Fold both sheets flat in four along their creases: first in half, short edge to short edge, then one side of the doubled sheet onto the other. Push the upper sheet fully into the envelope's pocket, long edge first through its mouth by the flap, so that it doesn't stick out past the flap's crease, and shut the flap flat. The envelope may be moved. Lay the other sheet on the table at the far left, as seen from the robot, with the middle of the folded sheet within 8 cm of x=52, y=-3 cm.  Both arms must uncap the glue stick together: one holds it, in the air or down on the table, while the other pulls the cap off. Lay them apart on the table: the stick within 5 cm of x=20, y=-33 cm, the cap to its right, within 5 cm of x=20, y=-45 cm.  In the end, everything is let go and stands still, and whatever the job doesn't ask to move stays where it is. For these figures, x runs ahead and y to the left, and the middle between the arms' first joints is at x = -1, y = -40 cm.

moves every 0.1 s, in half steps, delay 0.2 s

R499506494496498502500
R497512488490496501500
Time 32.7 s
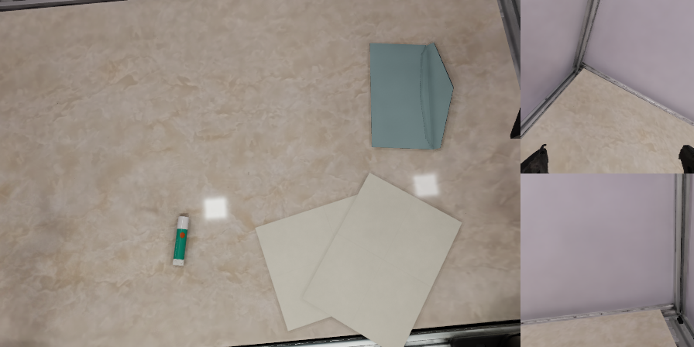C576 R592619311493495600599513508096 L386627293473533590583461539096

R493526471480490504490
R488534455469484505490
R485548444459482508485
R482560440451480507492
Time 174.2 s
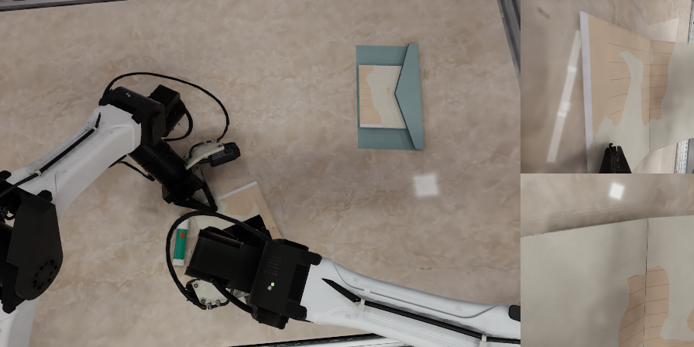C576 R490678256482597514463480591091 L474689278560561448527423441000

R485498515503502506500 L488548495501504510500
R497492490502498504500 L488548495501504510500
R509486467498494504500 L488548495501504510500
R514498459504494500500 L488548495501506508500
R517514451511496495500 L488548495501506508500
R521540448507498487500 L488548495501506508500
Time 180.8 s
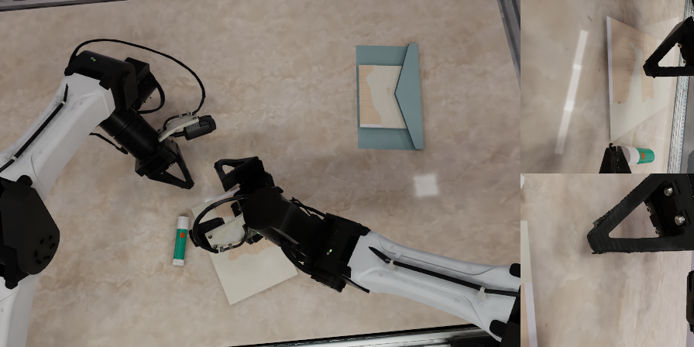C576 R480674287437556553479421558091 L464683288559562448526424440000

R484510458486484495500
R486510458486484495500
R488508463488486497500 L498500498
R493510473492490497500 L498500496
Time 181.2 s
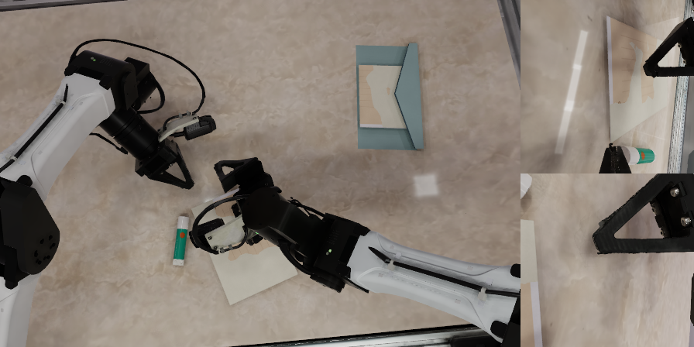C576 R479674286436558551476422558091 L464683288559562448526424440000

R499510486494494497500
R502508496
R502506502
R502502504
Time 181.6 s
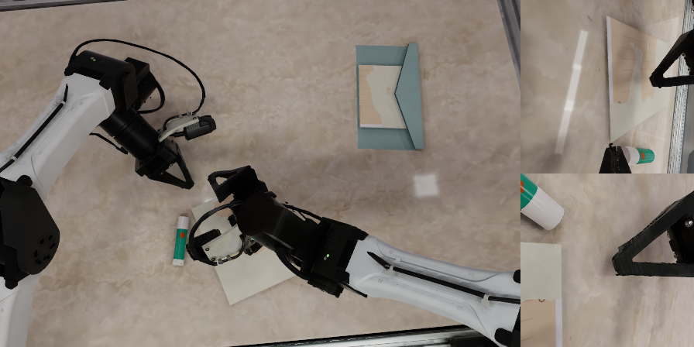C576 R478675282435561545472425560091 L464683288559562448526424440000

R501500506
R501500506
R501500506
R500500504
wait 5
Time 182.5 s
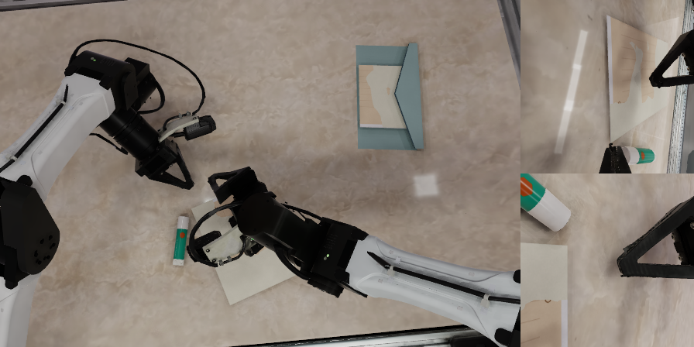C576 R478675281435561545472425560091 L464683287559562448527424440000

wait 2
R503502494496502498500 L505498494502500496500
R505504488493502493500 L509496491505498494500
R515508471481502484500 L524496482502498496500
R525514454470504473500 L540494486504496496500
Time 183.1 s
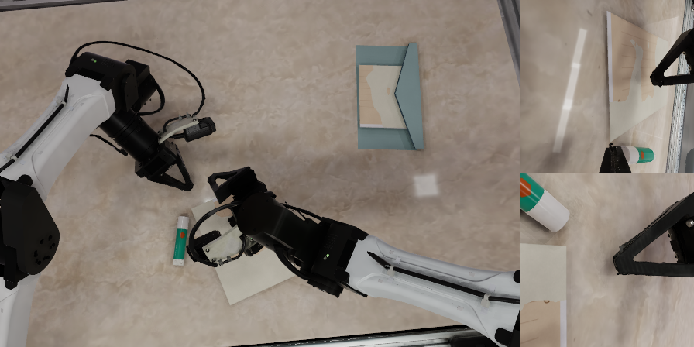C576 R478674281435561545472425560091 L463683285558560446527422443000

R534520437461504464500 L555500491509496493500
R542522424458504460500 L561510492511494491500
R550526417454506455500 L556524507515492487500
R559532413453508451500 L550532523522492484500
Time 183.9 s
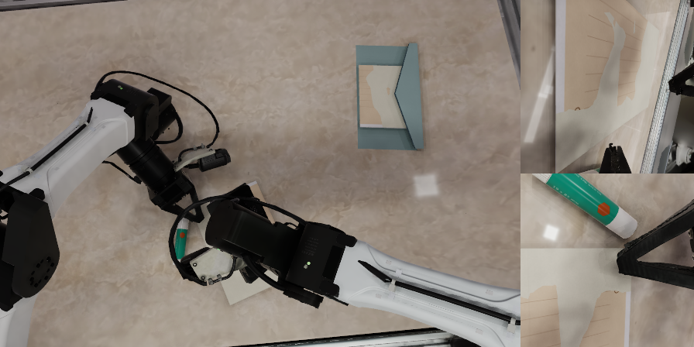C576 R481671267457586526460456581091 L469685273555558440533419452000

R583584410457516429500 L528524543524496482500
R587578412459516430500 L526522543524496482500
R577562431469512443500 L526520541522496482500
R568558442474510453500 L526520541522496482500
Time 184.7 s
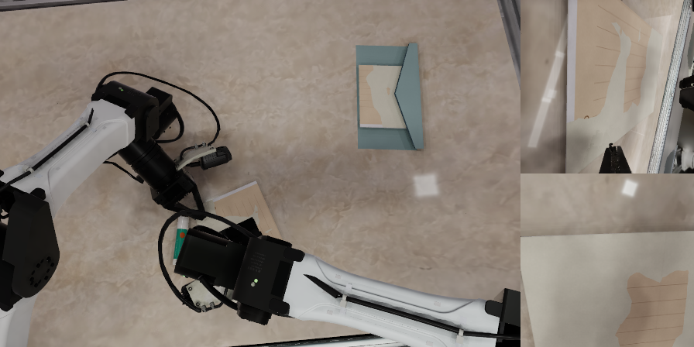C576 R490681253489599508460488591091 L470686275557558442532419451000

R532550477492502481500 L515516530517500490500
R532552479492500481500 L512514523515500493500
R532558479492500481500 L508512519511500495500
R534558479492500481500 L505510513506500497500
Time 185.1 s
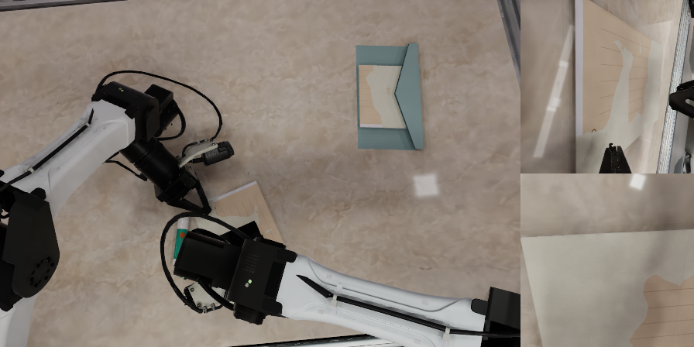C576 R490682252491599507460490591091 L472686277560559445529421447000

R534560479492500481500 L501508506
R536562479492500481500 L500506502
R534560479492500481500 L498504500
R536558479492500481500 L498504500
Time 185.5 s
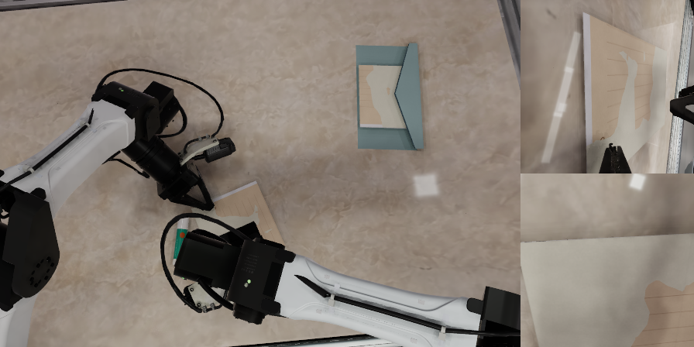C576 R490684253491599507461490591091 L473687279561559448528422444000

R536554479492498481500 L498504500
R536550479492498481500
R536548479492498481500
R536548479492498481500
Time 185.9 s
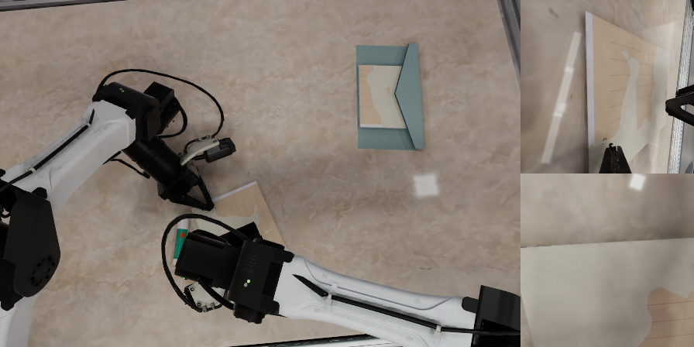C576 R490685253491599507461490591091 L473688279561559447528422444000

R534544481492498481500 L500496500
R526528484493500485500 L500496498
R515510491497500492500 L500496498
R513510491497500494500 L498498498
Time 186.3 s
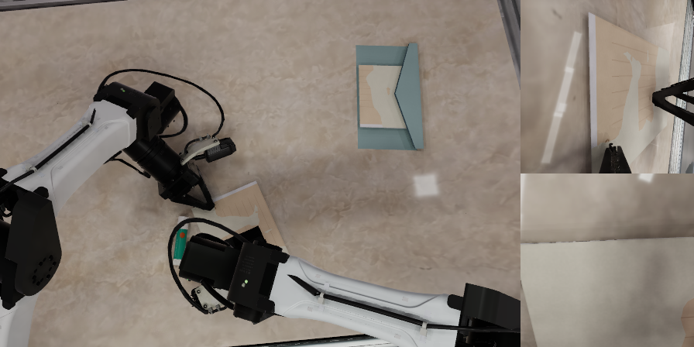C576 R492690251496600505460494591091 L473688279561559447528422444000

R511510491497500494500
R513510491497500494500
R513510491497500494500
R506508497498502496500 L502500496
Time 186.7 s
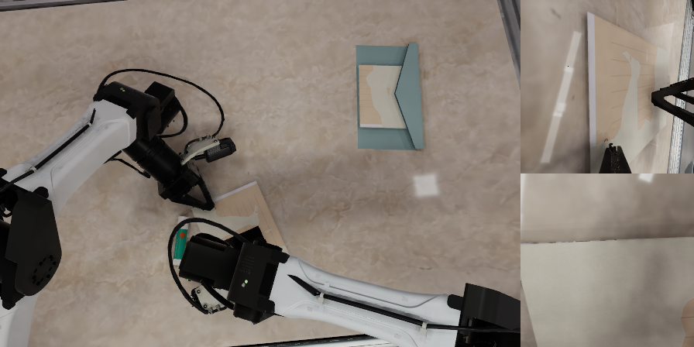C576 R492690251496600505460494591091 L473688279561559447528422444000

R502506500 L504500496
R494506516502504498500 L507500495
R487504531 L509500495
R484504541 L509508495
R481504546 L509518495
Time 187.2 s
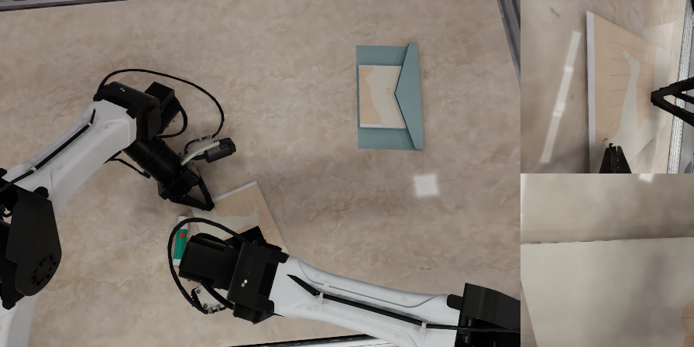C576 R492690251497600505460494591091 L473688279561559447528422444000

R486502543506504503500 L502526496502500504500
R491502535506502503500 L498534498503502506500
R493502527508500503500 L494538495501502508500
R493502527508500503500 L495536493501502508500
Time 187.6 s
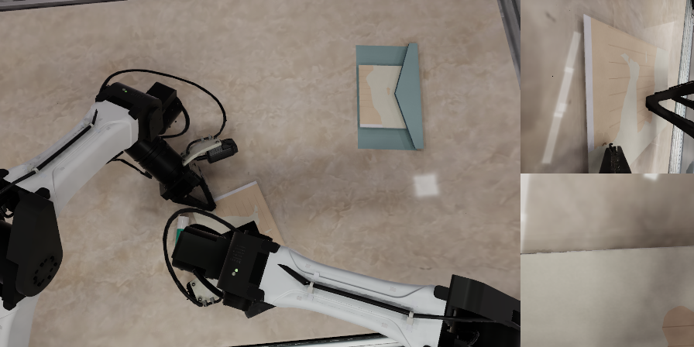C576 R491690253498600503461497592091 L474688279561559447527422443000

R493502527508500503500 L490538495501502510500
R493502527508500503500 L488540495503502512500
R493502527508500503500 L486546495505504513500
R493502527508500503500 L484550494505504515500
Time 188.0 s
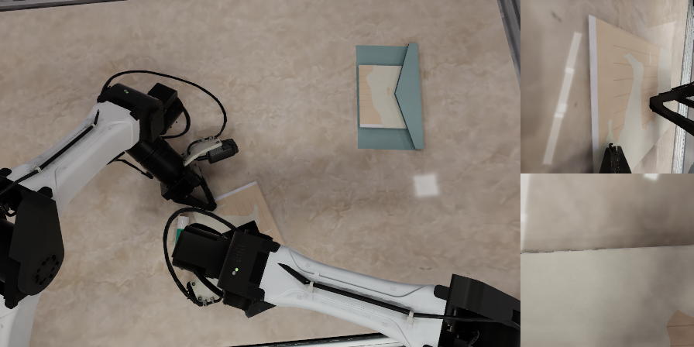C576 R491690253498600503461497592091 L474689279561559447527422444000

R493502527508500503500 L484550494505504515500
R493502527508500503500 L484550494505504515500
R493502527508500503500 L484550494503504514500
R493502527508500503500 L485550492503504514500
R493502527508500503500 L485550492503504514500
R493502527508500503500 L484550494505504515500
R493502527508500503500 L484548494503504514500
R493502527508502503500 L484548494505504515500
R493502527508502503500 L484548494505504515500
R490500523508502503500 L484548494505504515500
R488500519508502503500 L484546494505504515500
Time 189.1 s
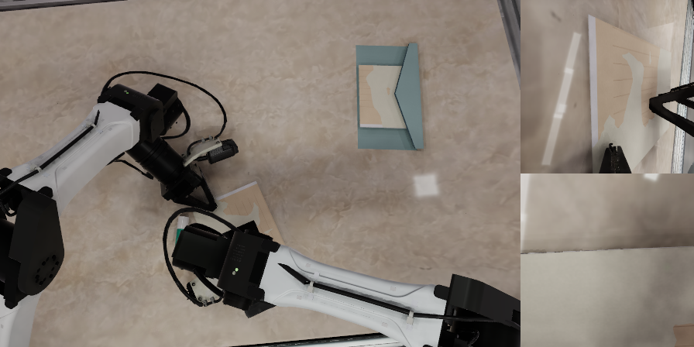C576 R491690253498600503461497592091 L474689279562559447527421444000

R488498519508502503500 L484546496505506515500
R488496519508502503500 L484548496505506515500
R488494519508502503500 L484546496505506515500
R488492519508502505500 L484546496505506515500
R488486521508502505500 L484546496505506515500
R488482521507502507500 L484546496505506515500
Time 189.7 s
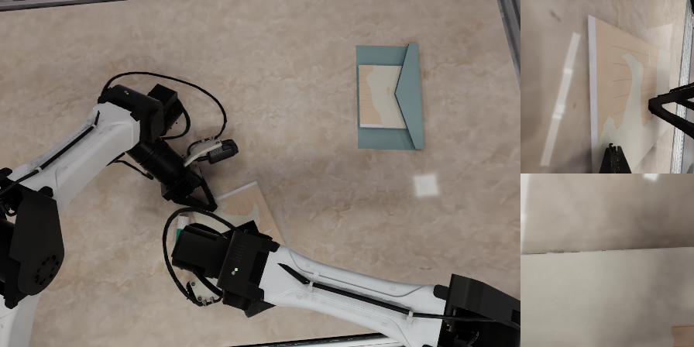C576 R490690253497600503461496592091 L474689279562558447527421445000

R488482521507500507500 L484546496505506515500
R488482521507500507500 L484546496505506515500
R488484521507500507500 L484546496505506515500
R488482521507502507500 L484546496505506515500
R488482521507500507500 L484546496505506515500
R488484519507500507500 L484546496505506515500
R490484517507500507500 L484546496505506515500
R490484517505502507500 L484546496505506515500
R490484517505502507500 L484546496505506515500
R490484515505502507500 L484546496505506515500
R490486515505502507500 L484546496505506515500
R490486515505502507500 L484546496505506515500
R490486515505502507500 L484546496505506515500
R491486513505502507500 L484548496504506517500
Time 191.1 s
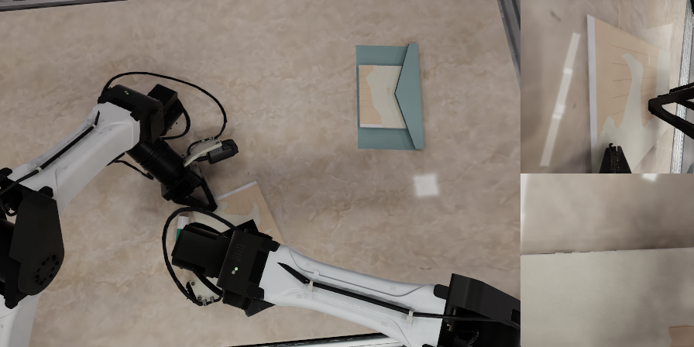C576 R490690254497600503460496592091 L474689279562558447527421445000

R491486513505502507500 L484548496504506517500
R489486511505502507500 L484546496504506517500
R489480513505502509500 L484546496504506517500
R488474515505502511500 L484546496504506517500
R488464515507502513500 L484548496506506517500
R488456517510502517500 L484546496506506517500
R488450515512500521500 L482548496506506517500
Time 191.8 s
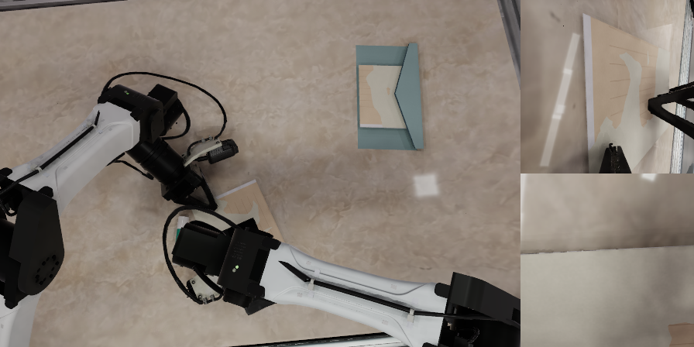C576 R490689255497600504460495592091 L474689279562558447527421445000

R491452513514500523500 L482548496506506517500
R490456515518498524500 L482548496506506517500
R490464515518498524500 L482548494504506517500
R493484509515498515500 L482548494504506517500
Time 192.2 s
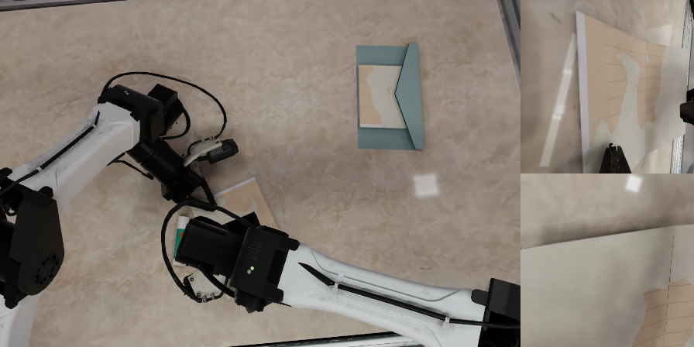C576 R489680257486599510462486591091 L474689279562558447527421445000

R495502506509498509500 L482546494504506517500
R498518500 L482546494504506517500
R512532479493496493500 L482548494504506517500
R520538458487492487500 L482546494504506517500
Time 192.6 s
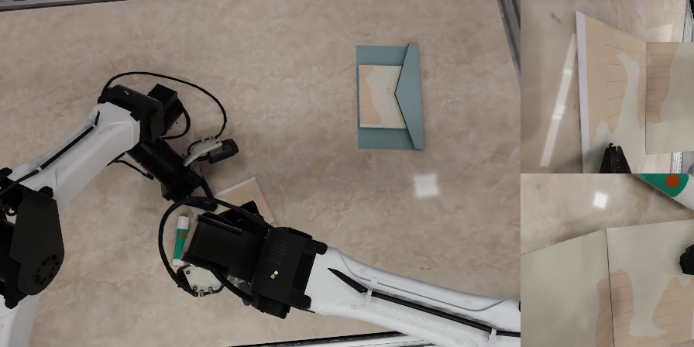C576 R485673264474594523467469589091 L474689279562558447527421445000

R525540448483490484500 L482548494504506517500
R525538452483490486500 L482546494504506517500
R518528458485492488500 L482546494504506517500
R513518467489494491500 L482546494504506517500
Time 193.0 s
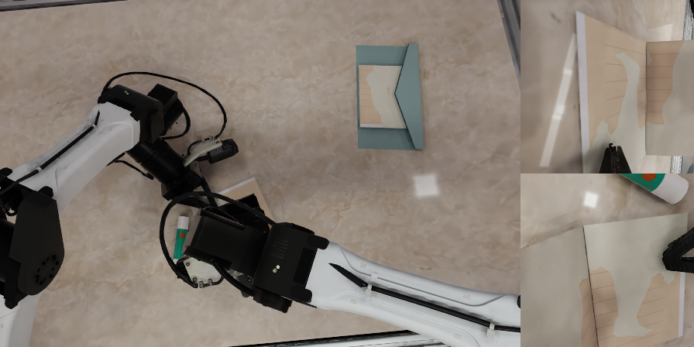C576 R487675264476595522466471589091 L474689279562558447527421445000

R508510479493496493500 L482546494504506517500
R505506490 L482546494504506517500
R502504500 L482546494504506517500
R500502504 L482546494504506517500
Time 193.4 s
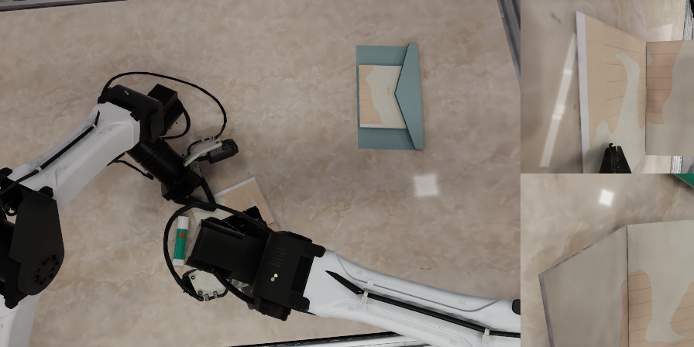C576 R489677259479596516462477590091 L474689279562558447527421445000

R497502506 L482546494504506517500
R495502506 L482546494504506517500
R495500506 L482546494504506517500
R495502506 L482546494504506517500
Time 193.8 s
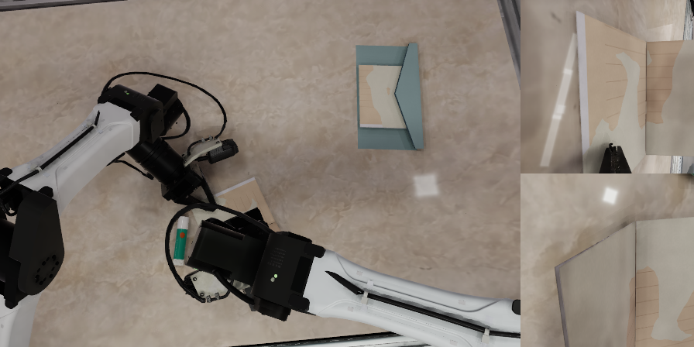C576 R489678258480597516462478590091 L474689279562558447527421445000

R495500506 L482546494504506517500
R495500506 L482546494504506517500
R495500506 L482546496504506517500
R496498504 L482546494504506517500
R496498504 L482546494504506517500
R496498502 L482546494504506517500
L482548494504506517500
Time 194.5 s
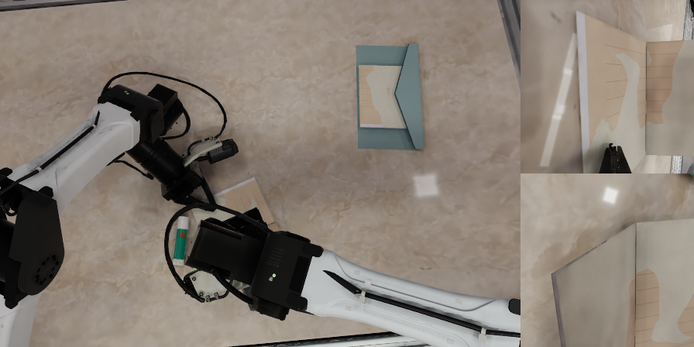C576 R489678259480597516462478590091 L474689279562558447527421445000

L482546494504506517500
L482546496504506517500
R498492502509498509500 L482546496504506517500
R498484504519496516500 L482546496504506517500
R499476506526494523500 L482546496506506517500
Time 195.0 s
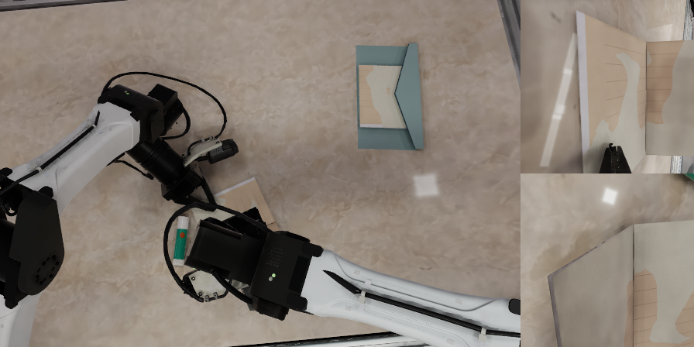C576 R488678259479596516462477590091 L474689279562558447527421445000

R499458506533492527500 L482546496506506517500
R482440520525490533500 L482546496504506517500
R468436535517490534500 L482546494504506517500
R468446543507492531500 L482546494504506517500
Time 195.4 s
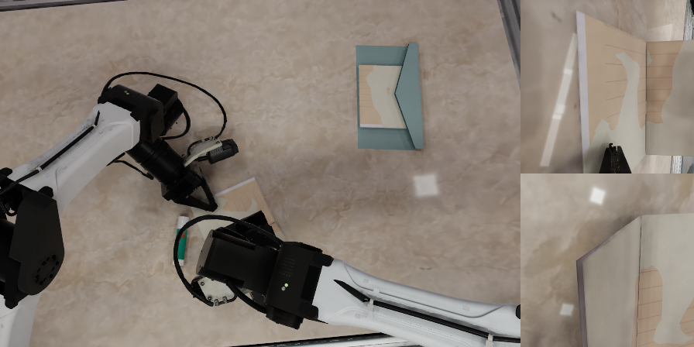C576 R490679259473593524460467585091 L474689279562558447527421445000

R478460542501492526500 L482546494504506517500
R482464542495492526500 L482546496504506517500
R480466536493488527500 L482546496504506517500
R476464536493486529500 L482546496506506517500
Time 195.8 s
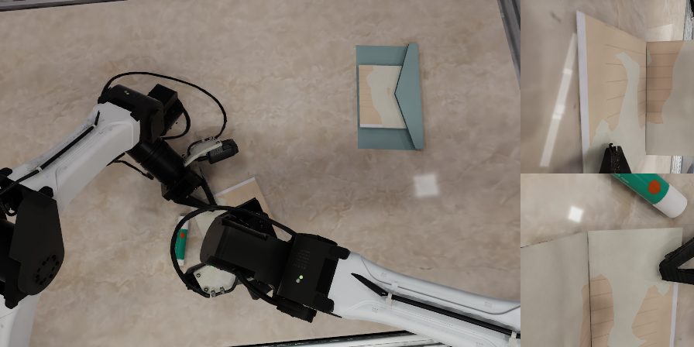C576 R486675266463589525462460583091 L474689279562558447527421445000

R472462537493484531500 L482546496506506517500
R472466535503486530500 L482546496504506517500
R473470533513488529500 L482546496504506517500
R473478528524490526500 L482546496504506517500
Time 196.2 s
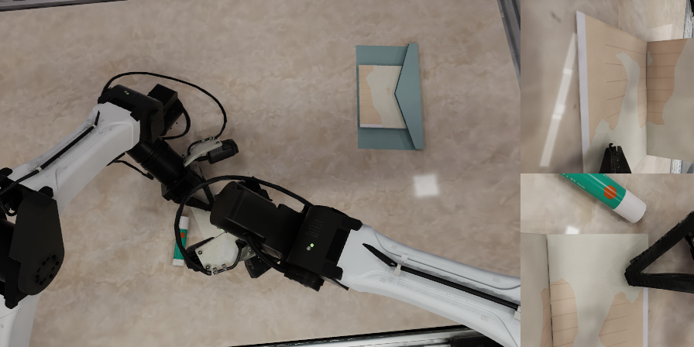C576 R484672273453586521463459583091 L474689279562558447527421445000

R478486524526492525500 L482546496506506517500
R479486526530494523500 L488536497505504513500
R481484530532496525500 L492524499503502508500
R483484530532498525500 L498498502502502504500
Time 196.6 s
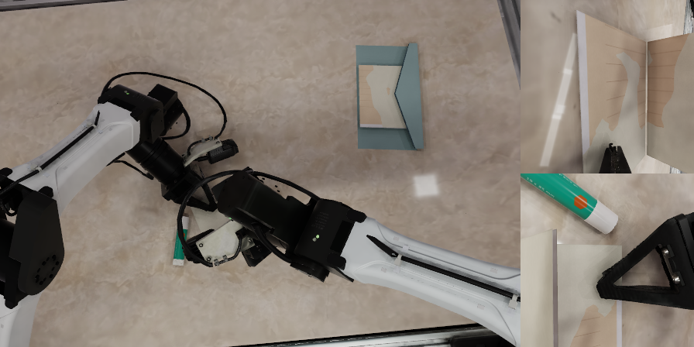C576 R481674276445579525462449578091 L474689279562558447527421445000

R485488529532500523500 L502472502500500500500
R488488525532500523500 L495458508
R488490523532500523500 L491444511
R490498519528500521500 L471438527
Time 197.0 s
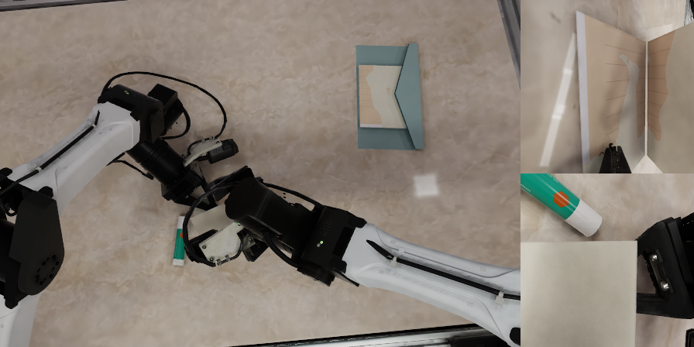C576 R479675279439571534465437570091 L474688279562558447527421445000

R490502517524500518500 L452438540
R490508517519500516500 L437466548
R494516516513502511500 L423502545
R497524512507502507500 L440518520493502505500
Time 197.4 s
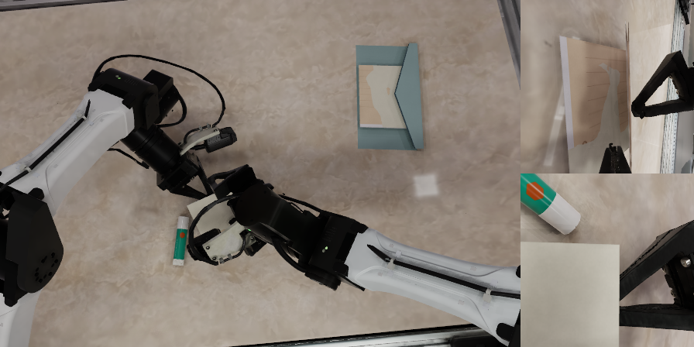C576 R478676281434563540470428562091 L472680285563559449525423441000

R499524510506502505500 L464514500493504505500
R501526506504502504500 L485494490498506504500
R504528504 L495482493
R506524503 L496482496
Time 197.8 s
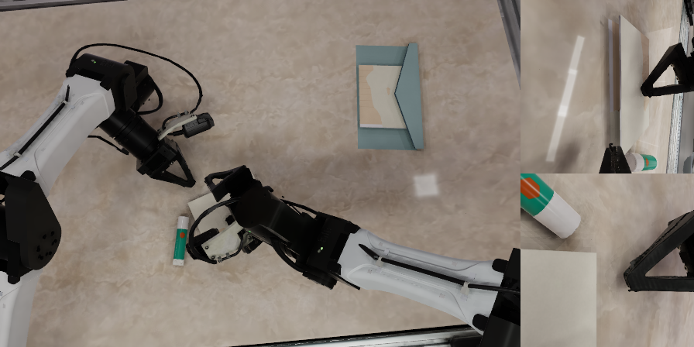C576 R476680282433561541470426561091 L464685289563558448527421445000

R510530501 L496482496
R514534499 L496484496
R516538498 L497486494
R518540498 L499484494
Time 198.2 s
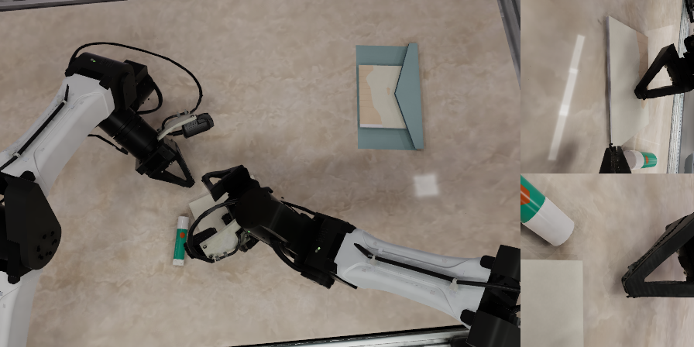C576 R474679283430558542473424559091 L464684289562559448526422443000

R520540496499502494500 L499484494
R522538496497502492500 L499484492
R525536494497502492500 L499486492
R525520494497502492500 L499486492
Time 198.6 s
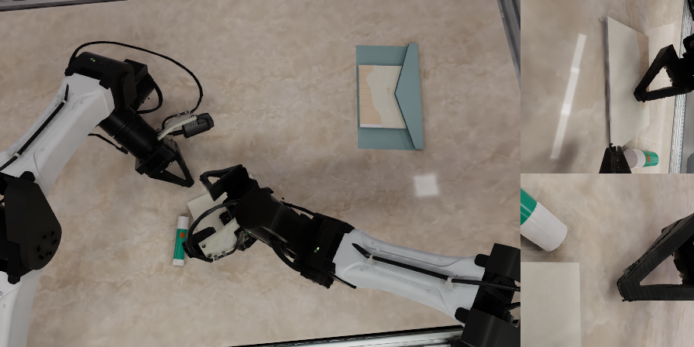C576 R474679283429556543474423558091 L464684289562559448526423442000

R525508494497502492500 L499486492
R525500494497502492500 L499486492
R525498494497502492500 L497488492494500501500
R525492494497502492500 L497492492494500501500
R523486494497502492500 L497496492492498503500
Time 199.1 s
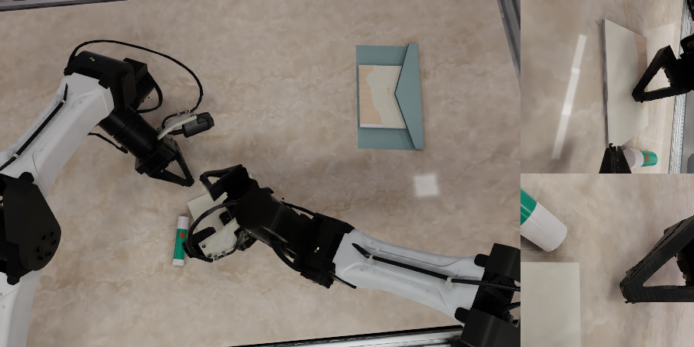C576 R474679283429556543474423558091 L464683289562560449526423441000

R522480496497502494500 L497498490492498503500
R518474496499502494500 L497498490492498503500
R516468498 L497498490492500503500
R512464499 L497498490492500503500
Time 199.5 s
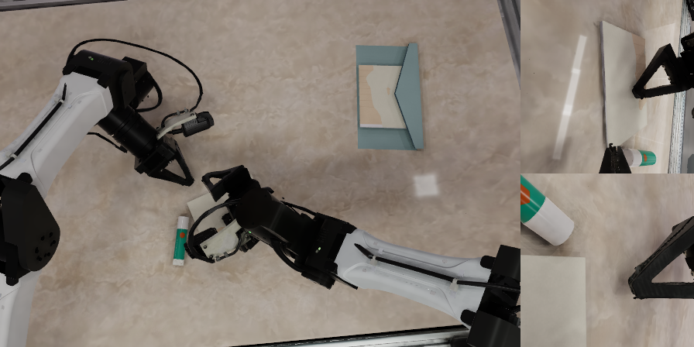C576 R475679283431559542472425560091 L464683289562560449526423441000

R510462501 L497498490492498503500
R506462503 L497496492492498503500
R506462503 L497496490492500503500
R504460504502502504500 L497496490492500501500
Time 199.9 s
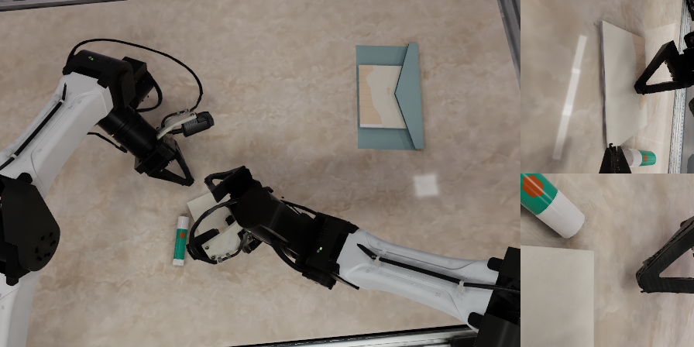C576 R476680282433562541470426560091 L464683289562560449526423441000

R504460504503502506500 L497496492494500501500
R504460504503502506500 L497496490492500501500
R502462504503502506500 L497496490492500503500
R502472504503502506500 L497496490492500503500
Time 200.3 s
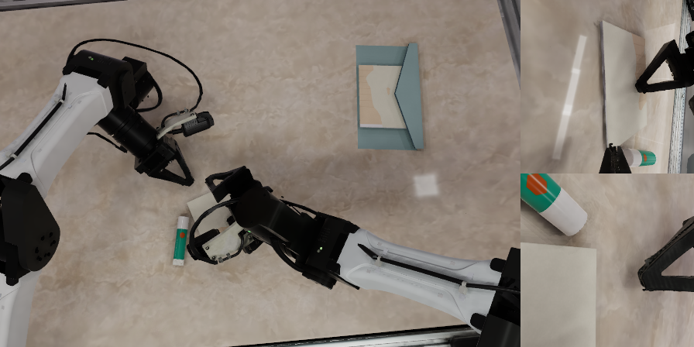C576 R477679282433562541469427561091 L464683289562560449526423441000

R502488502 L497496492492500501500
R502504502 L497496490492500501500
R502510500 L497496490494500501500
R502510500 L497498490492500503500
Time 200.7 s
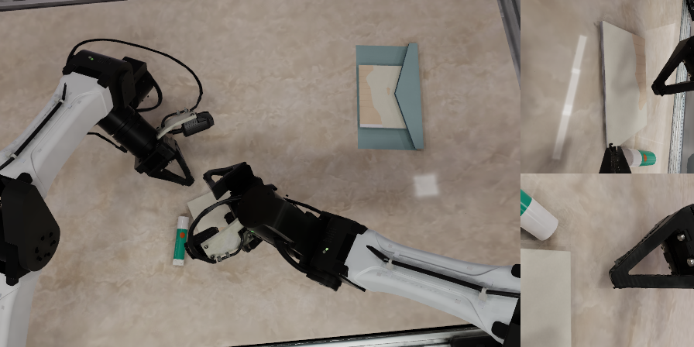C576 R477674283431559543472425559091 L464683289562560449526423441000

R502510500 L497498490492500503500
R502510500 L497498490492500503500
R502510500 L497498488492500503500
R502510500 L495498487492500503500
R502508500 L495498487492500503500
R500506500 L495498487492500503500
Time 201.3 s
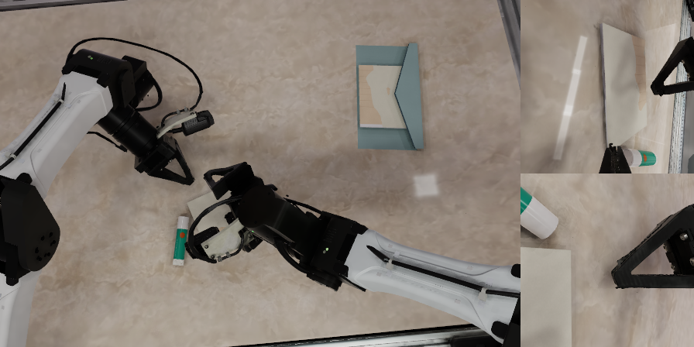C576 R477674283432559543472425559091 L464683290562560450526424441000

R498504500 L495498487492500503500
R498506500 L495498487492500503500
R500506500 L495498487492500501500
R500506500 L495498487492500501500
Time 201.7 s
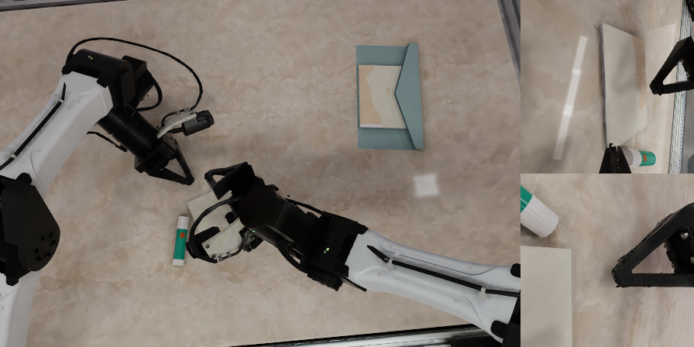C576 R477674283431559543472424559091 L464683290562560450526423441000

R500506498 L495498487492500503500
R500506498 L497498488492500503500
R500506500 L495498487492500503500
R508504499 L499496486500502502514
R516504500498502498500 L502494484510504501507
R536500498498504498500 L510490481515510512514
R555490497500508500500 L521476492530516519506
R573472497502510504500 L533468511544520526521
R580444502505512509500 L535472513547522531514
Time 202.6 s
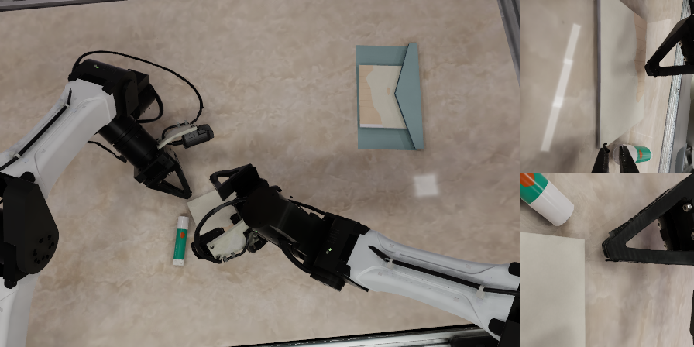C576 R482679282435563542469427561091 L464684283556560443529422446015

R560440506505512511500 L526482525542516524509
R560440508505512511500 L523488530546512523514
R564448504505512511500 L523490532548510523514
R558460500501510508500 L521488536546508519509
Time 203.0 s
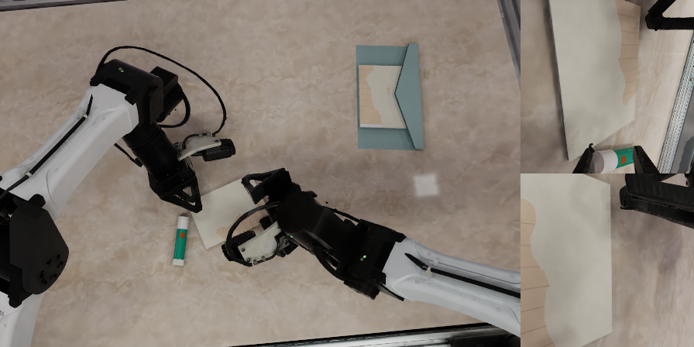C576 R493676282436562546473426562091 L468682278539573443533432435033

R564456502503512508500 L528488539555508515515
R566452504503512510500 L537496538559510514515
R558462500503512508500 L534500544558506508510
R566462500501512508500 L547504557568506503515
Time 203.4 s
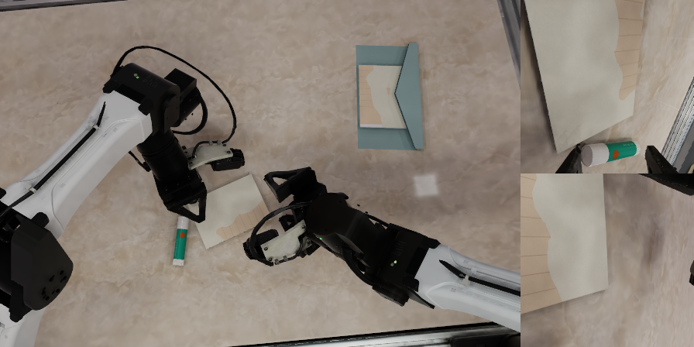C576 R504674281438561549476426562091 L468680274522581446539442429056

R568462501503512506500 L556508568576504499514
R560470500501510506500 L555510574573504495509
R560470500502510504500 L565508577579502494515
R557474497500508504500 L573506579583502492515
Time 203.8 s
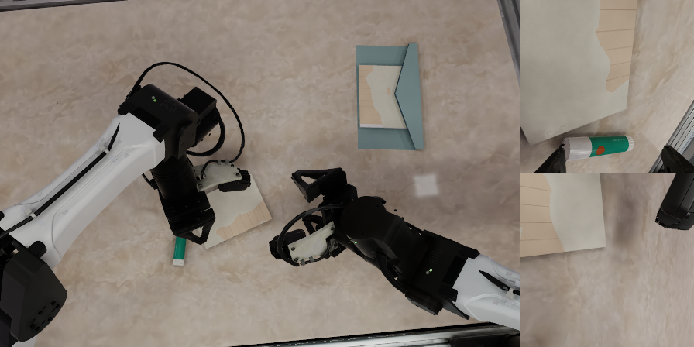C576 R515670282440559554481424563091 L468680269508589455541456420070

R553486493498508500500 L575508576589500491519
R547490493498506500500 L585502577596498487510
R525492492 L591498579596496481508
R517498494 L594494586597492475500
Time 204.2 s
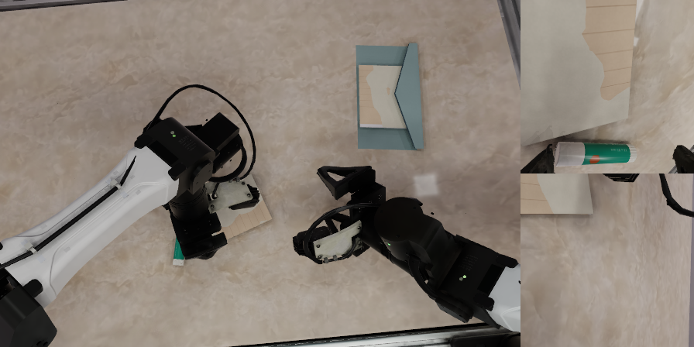C576 R521667283441557557486423562091 L470683265497596473539477411093

R511500493 L591498593585492470500
R507498493 L589500597574490467500
R507498493 L585494599562492464500
R507498493 L581494594554492463500
